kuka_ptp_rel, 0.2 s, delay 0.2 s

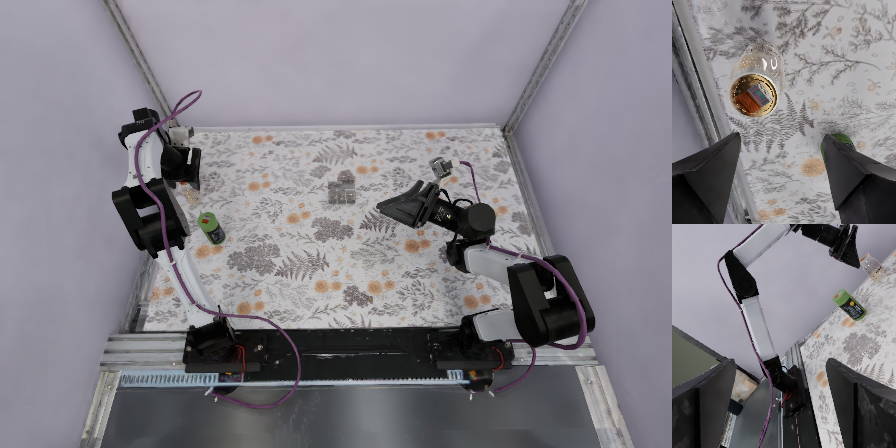R joints 13 77 24 79 -54 74, 246 -82 285, 32 91 25, 64 -1 -77, 76. L joints 20 126 115 -63 10 25, 439 457 118, 32 -6 -94, -11 -99 2, 70. Camera -196 25 966, 51 0 -86, -1 -100 -1

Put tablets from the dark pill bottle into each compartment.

L: PTP_REL {A1 -0.57, A2 -4.71, A3 -5.57, A4 0.32, A5 1.52, A6 4.68}
L: GRIP(70.3)
